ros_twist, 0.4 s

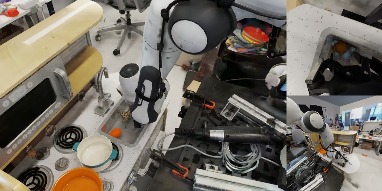R 559 -130 -44, -1 -19 -98, -43 88 -17, 75. Camera 228 424 769, 35 -61 -71, -87 -50 0

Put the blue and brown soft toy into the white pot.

twist: {linear: {x: 0.000, y: -0.001, z: 0.000}, angular: {x: -0.01, y: 0.00, z: 0.00}}
gripper: {position: 0.031}
